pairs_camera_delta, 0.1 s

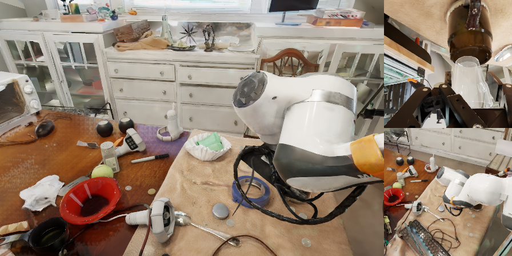R 302 91 584, 62 45 64, -47 -44 76, 47. Camera 511, 0 -86 -52

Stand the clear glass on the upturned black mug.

position x=-3 y=+1 z=+5 rotation rx=+0.5 ry=-0.8 rz=+0.4 grip=-40
